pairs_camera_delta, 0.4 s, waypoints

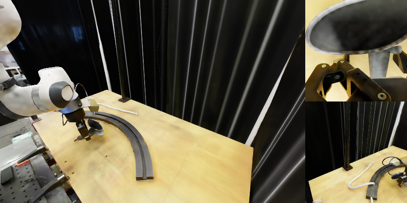R -334 170 620, 13 85 51, 57 36 -74, 70. Camera 480, -3 -87 -49

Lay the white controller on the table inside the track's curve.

position x=+9 y=+20 z=+22 rotation rx=+0.7 ry=-5.2 rz=-1.6 grip=-40
